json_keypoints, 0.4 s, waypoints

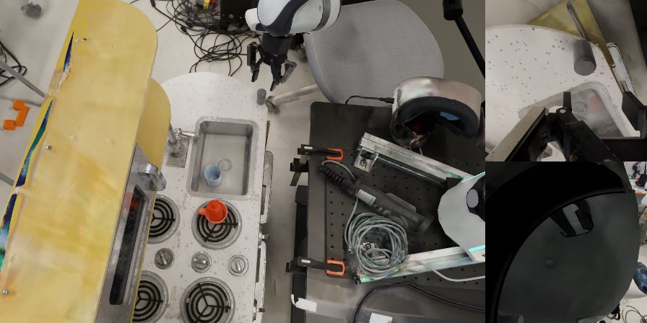R 480 -342 108, 13 31 -94, -90 44 2, 56. Camera 460 259 952, 5 -39 -92, -99 -13 0
{"arm": {"points": [464.2, -379.3, 220.8, 514.5, -358.2, 107.4, 446.2, -325.1, 108.7]}}

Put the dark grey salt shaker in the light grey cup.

{"arm": {"points": [469.4, -384.3, 207.2, 519.9, -362.2, 94.1, 450.9, -331.0, 94.7]}}
